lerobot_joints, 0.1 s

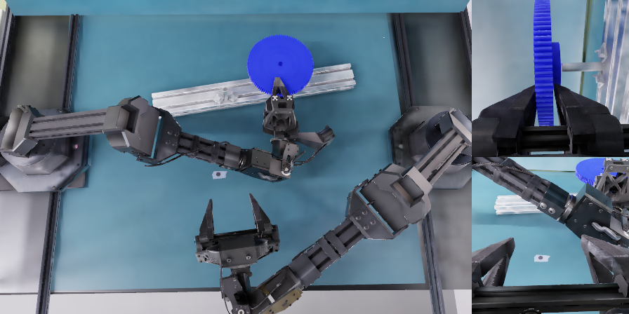R joints 38 57 -51 -67 116 105, -154 21 164, 95 12 -29, 13 -99 2, 72. L joints -10 61 -33 89 96 -28, 130 -85 99, 100 -1 2, 2 0 -100, 14. Camera -296 15 954, 28 0 -96, 0 -100 0
{"right_j1.pos": 38.0, "right_j2.pos": 56.8, "right_j3.pos": -50.9, "right_j4.pos": -66.5, "right_j5.pos": 116.4, "right_j6.pos": 105.1, "right_grip.pos": 99, "left_j1.pos": -9.6, "left_j2.pos": 61.4, "left_j3.pos": -32.8, "left_j4.pos": 88.5, "left_j5.pos": 96.1, "left_j6.pos": -28.0, "left_grip.pos": 19}

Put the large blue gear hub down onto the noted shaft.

{"right_j1.pos": 38.0, "right_j2.pos": 56.8, "right_j3.pos": -50.9, "right_j4.pos": -66.5, "right_j5.pos": 116.4, "right_j6.pos": 105.1, "right_grip.pos": 100, "left_j1.pos": -9.6, "left_j2.pos": 62.2, "left_j3.pos": -32.7, "left_j4.pos": 88.5, "left_j5.pos": 96.1, "left_j6.pos": -29.1, "left_grip.pos": 0}
